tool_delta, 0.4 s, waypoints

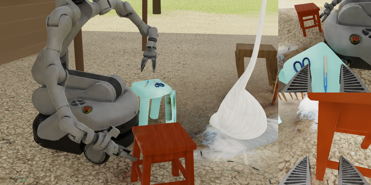R -41 885 1452, 73 59 34, 43 -2 -90, 80. L 63 635 2219, -15 69 -71, -98 0 21, 80. Camera 1060, 0 34 94, 100 0 0

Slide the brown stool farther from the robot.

R489497490500498502501 L500500500499501500501
